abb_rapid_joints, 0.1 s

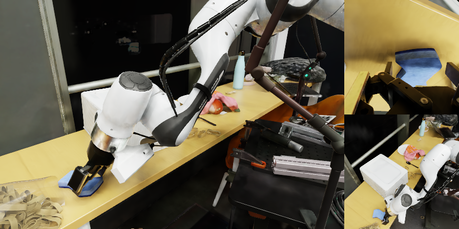R joints 20 66 19 -73 -66 154 77, 673 459 18, 46 10 -88, -10 99 6, 89. Camera 231 794 430, 44 -82 -38, -88 -47 0
MoveAbsJ [19.9,66.4,19.4,-73.3,-66.4,154.2,76.6], vmax, fine, tool0;
g_MoveTo 88.7;

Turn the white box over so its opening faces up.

MoveAbsJ [19.9,66.4,19.5,-73.3,-66.5,154.2,76.6], vmax, fine, tool0;
g_MoveTo 84.8;
